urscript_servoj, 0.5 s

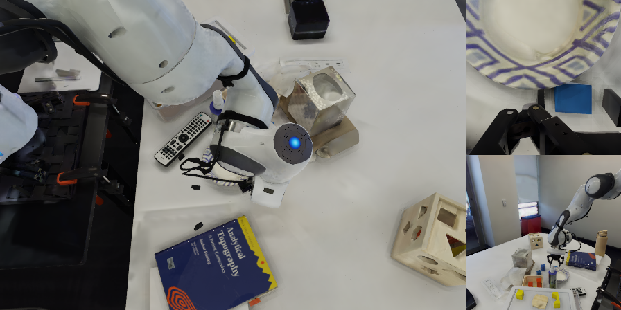R joints -19 61 6 -98 7 151 42, 579 -100 19, -9 20 -98, 90 43 1, 64. Camera 493 -391 783, 3 44 -90, 100 -8 -1
servoj([-0.3287, 1.0567, 0.1093, -1.7086, 0.1219, 2.6360, 0.7252])
rq_move(70)

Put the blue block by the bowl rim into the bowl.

servoj([-0.3230, 1.0512, 0.1009, -1.7140, 0.1199, 2.6356, 0.7369])
rq_move(72)
